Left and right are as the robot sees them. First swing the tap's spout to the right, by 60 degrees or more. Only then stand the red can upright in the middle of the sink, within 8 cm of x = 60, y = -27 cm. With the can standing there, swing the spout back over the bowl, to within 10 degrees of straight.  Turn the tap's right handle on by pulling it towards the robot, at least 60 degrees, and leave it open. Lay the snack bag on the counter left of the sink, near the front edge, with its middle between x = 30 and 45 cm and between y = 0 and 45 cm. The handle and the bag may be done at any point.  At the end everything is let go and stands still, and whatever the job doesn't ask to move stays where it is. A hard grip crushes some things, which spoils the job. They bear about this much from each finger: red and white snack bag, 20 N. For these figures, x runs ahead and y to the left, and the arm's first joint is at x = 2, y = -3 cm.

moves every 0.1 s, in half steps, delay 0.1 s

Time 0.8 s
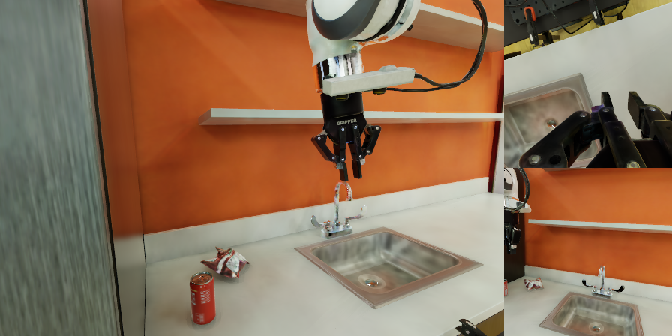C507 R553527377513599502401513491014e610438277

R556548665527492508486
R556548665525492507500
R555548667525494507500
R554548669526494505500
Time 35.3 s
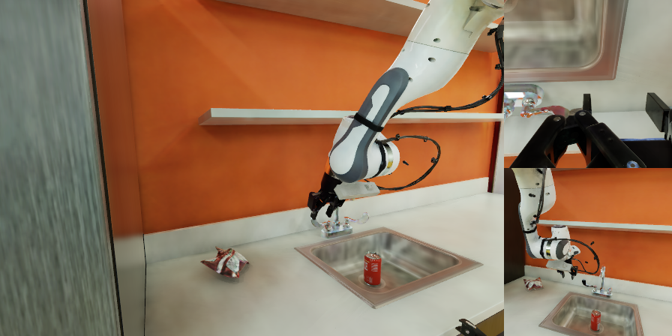C507 R551573447482591537408498461068e600444344

R351516460493506492500
R348520468492506494500
R346526473491506493500
R345530478491504493500
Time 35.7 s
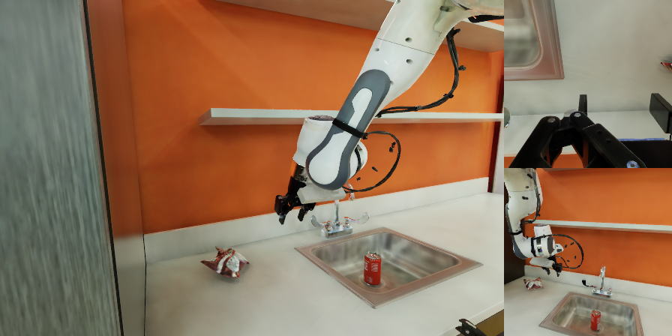C507 R524573439483592536408498461067e588446344

R344532482493504492500
R343534484493504492500
R344534485493504492500
R367532492493506492500
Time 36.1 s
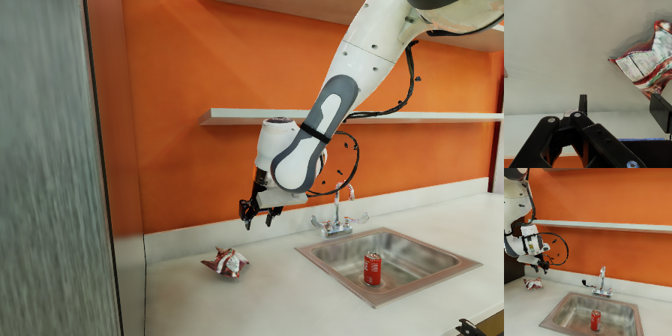C507 R498575434483593533408498461067e577451347

R390530498495506494500
R438526508495506494500
R476522514498504493500
R505518516498504493500
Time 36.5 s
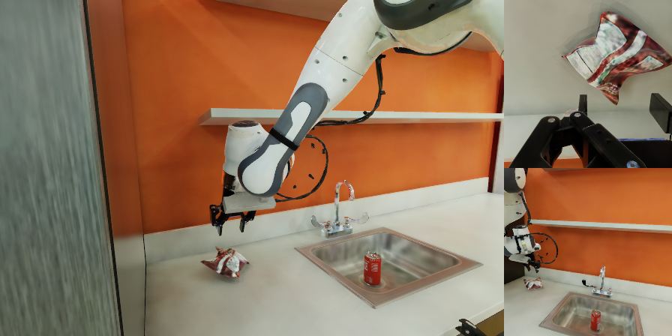C507 R482577432484593532408497461067e570456349

R515512514498504493500
R517510508498504493500
R515508504498504493500
R512508501496504495500
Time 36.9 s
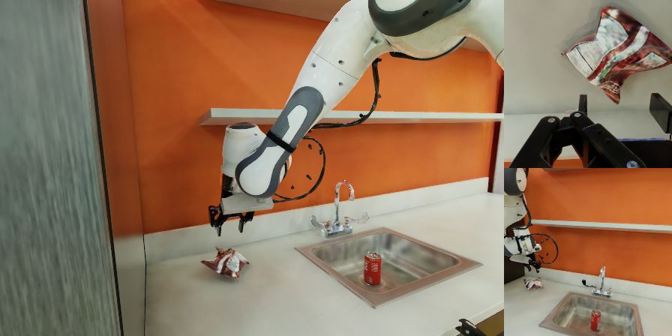C507 R483578433486593533408499462067e569457350

R509506502
R504504501
hold
hold
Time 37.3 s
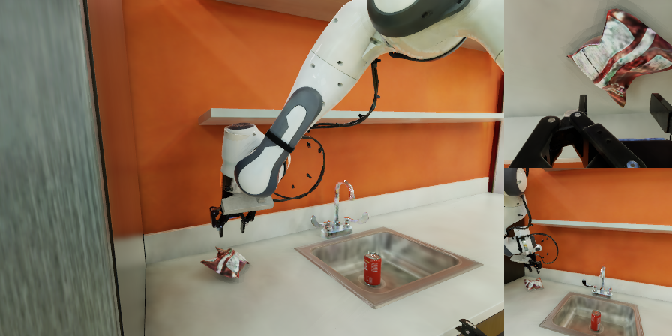C507 R484579434488594532407500463067e568458350

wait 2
R482510524
R462522549496500499500
R437536578493498499500
R418548598490496500500
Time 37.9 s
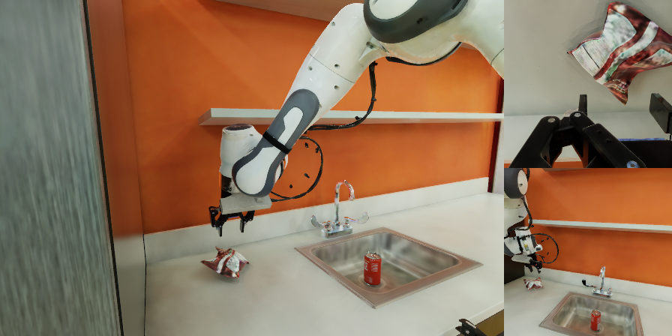C507 R482580438489594531406501465067e566463353

R411562608492494501500
R410574610492494501500
R426592589494494501500
R440604567496494502500
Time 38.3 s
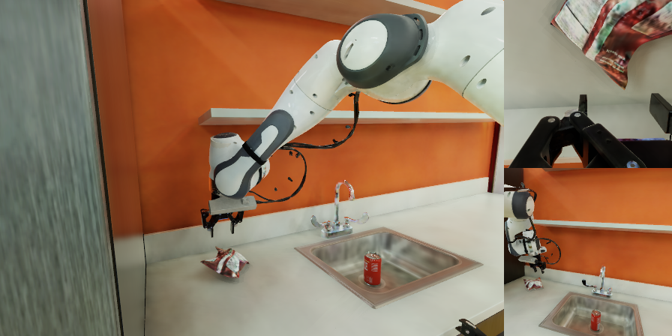C507 R472589452490596528406501465067e560478362

R454604546498494503500
R463596532499494502500
R471572515500492503500
R475552503502492501500
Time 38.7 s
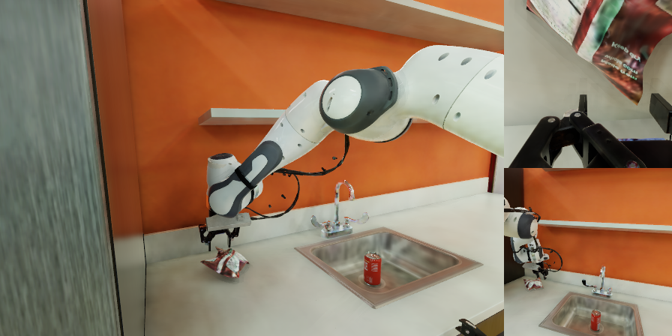C507 R470605457490596526406500466067e557493367

R486524479503492502500
R495504461503492502500
R507494445503492502500
R523488429503494500500
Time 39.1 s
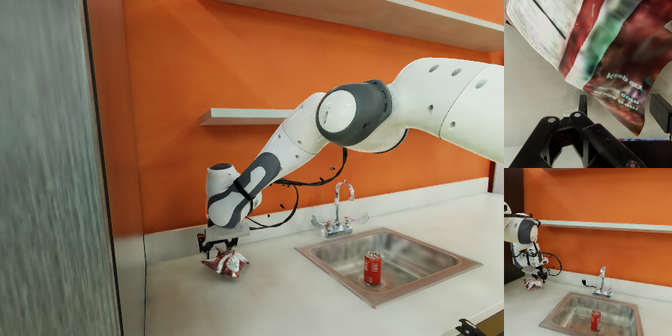C507 R468610453489596525407499464067e556495367

R539482408501496498500
R552478391498498496500
R563478374496498495500
R570480364496500495500
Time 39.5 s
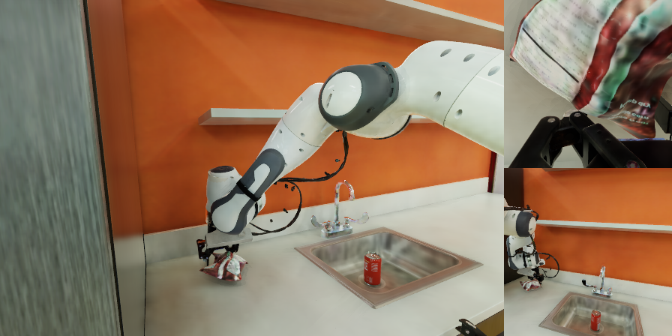C507 R471611442489597523407498463067e556487364

R574478360495500496500
R577478359495498496500
R578478361494498495500
R578478361494498495500
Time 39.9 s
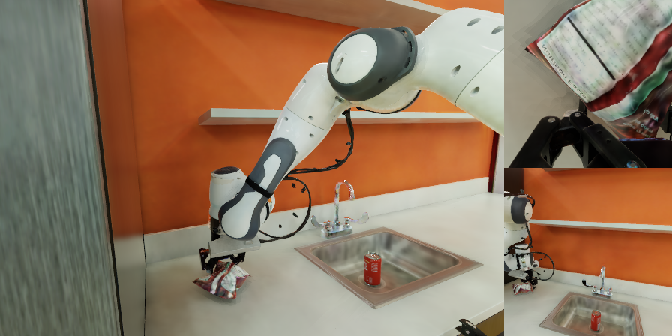C507 R478611424491598519407499463067e558476359

R577478362495500496500
R574478363495500496500
R575478361
R573476364497498498500
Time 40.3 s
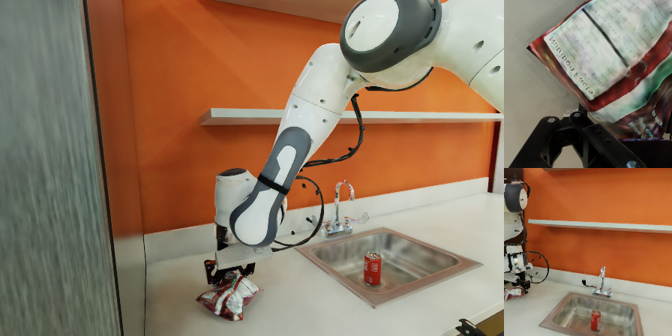C507 R485611406494599514407499463067e560467353

R576478364494498498500
R573476367
R571476373496500499500
R568478373496500499500
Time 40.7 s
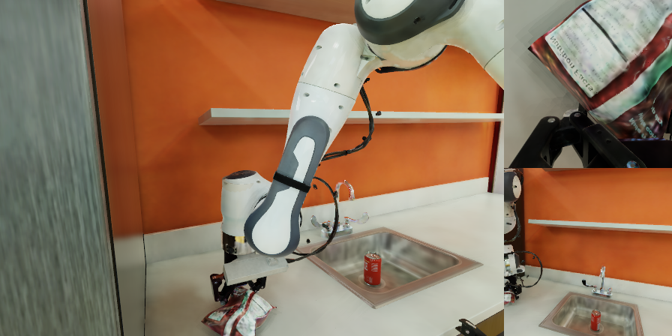C507 R493611388496599510407500463067e562460347

R561476393496500499500
R553476409
R532470459
R513468500
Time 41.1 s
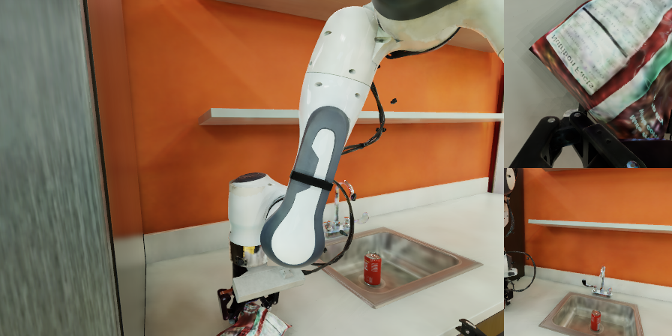C507 R499610375498600507407501462067e564455342

R500440526
R497414533
R499384527499498502521
R504364518498496499521
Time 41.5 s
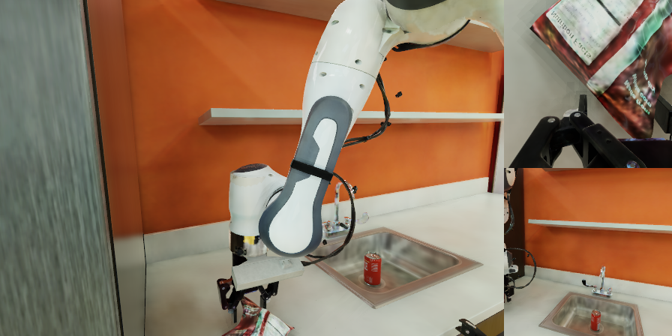C507 R496602380496600508406499465070e568452340

R512352501498494499518
R520350488501494498508
R524366478501494498500
R531386473
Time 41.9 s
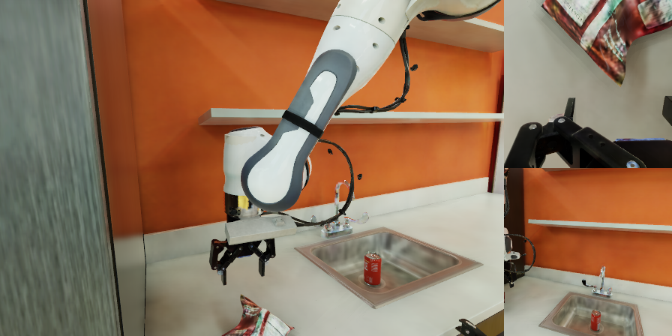C507 R494582382496600508406499465088e576444333

R535428474
R536462480
R535486484
R531498486
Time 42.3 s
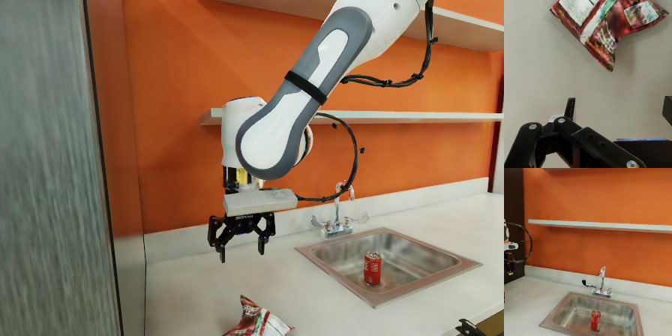C507 R495573380496600508407499464088e581440326

R527500488
R524498488
R520494490
R513492493
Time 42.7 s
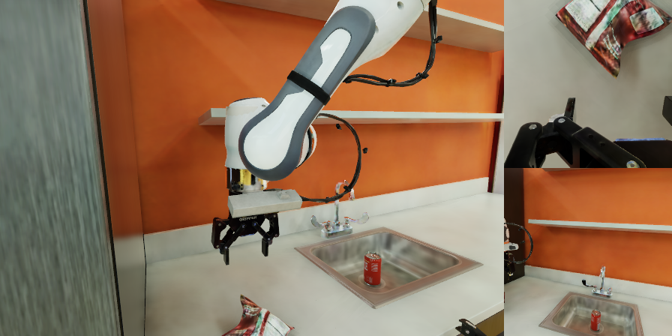C507 R498574379497600507407500463088e582440325

R505494496
R501496498
hold
R496502502
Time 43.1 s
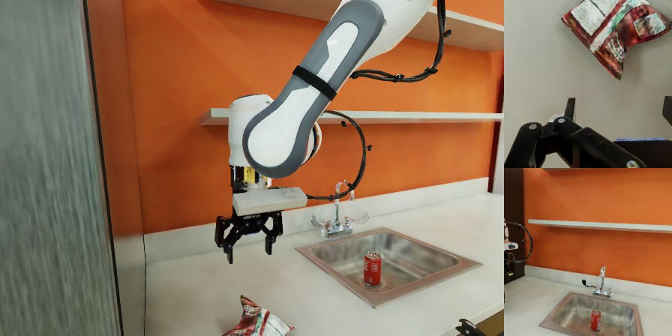C507 R499572379497600508407500462088e583439324

R496504502
R495504504
R495504504
R495504504
R496504502
R496504502
R496504502
R497504500
R497504500
R497504500
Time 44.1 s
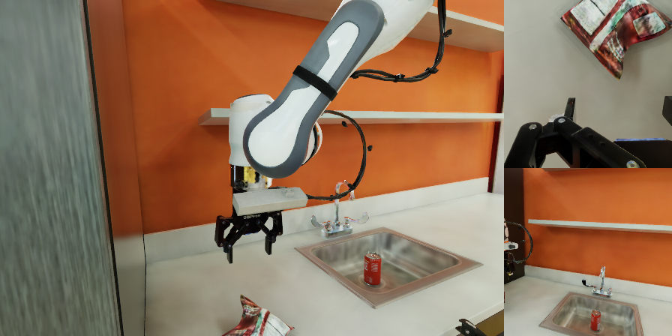C507 R499572379496600508407500462088e583439324

hold
hold
hold
hold
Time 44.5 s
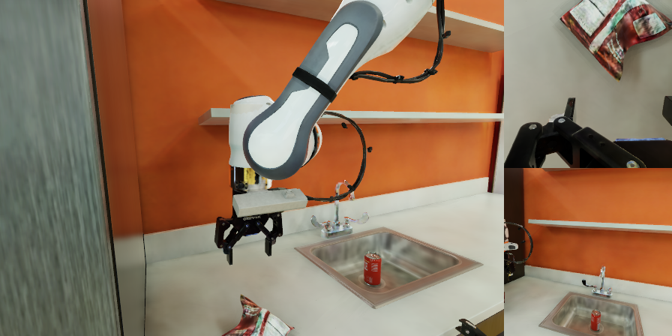C507 R499573379496600508407499462088e583439324

hold
hold
hold
hold
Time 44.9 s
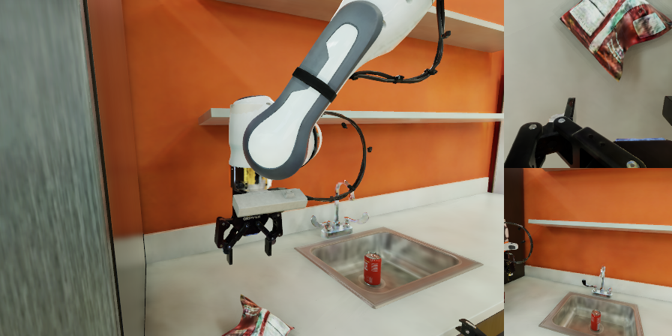C507 R498573379496600508407499462088e583439324

hold
hold
hold
hold
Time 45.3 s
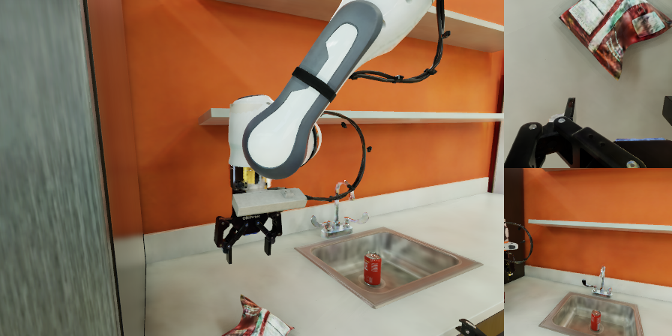C507 R498573379496600508407499462088e583439324

hold
hold
hold
hold
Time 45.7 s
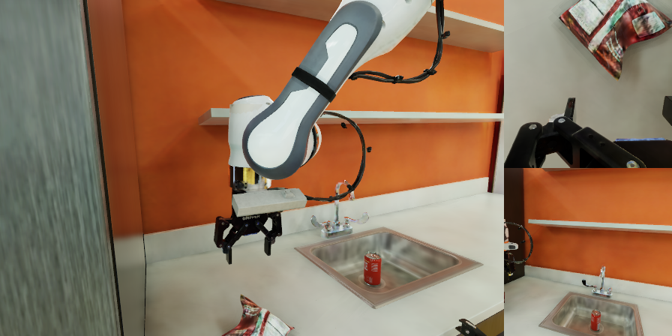C507 R498573379496600508407499462088e583439324

done
